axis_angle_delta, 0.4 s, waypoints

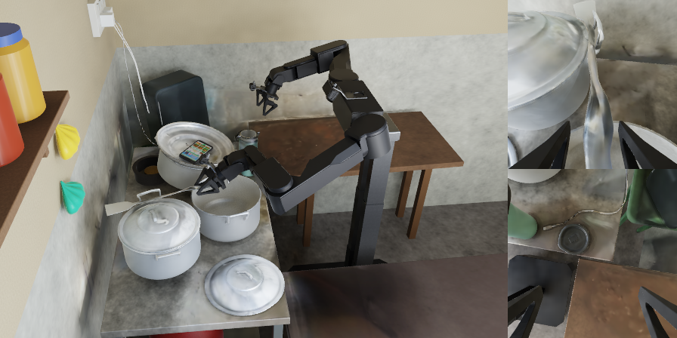R 295 -463 210, 41 8 -91, 18 -98 0, 100. L 590 138 207, 83 14 -54, 16 -99 -1, 49. Camera 525 1575 1268, -8 -82 -56, -100 9 0

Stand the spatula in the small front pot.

right position: 0.0 0.0 0.0; rotation: 0.34 0.49 -0.80 0.1; gripper: 10.0
left position: 0.0 -0.1 0.0; rotation: -0.24 -0.23 -0.94 0.1; gripper: 4.7
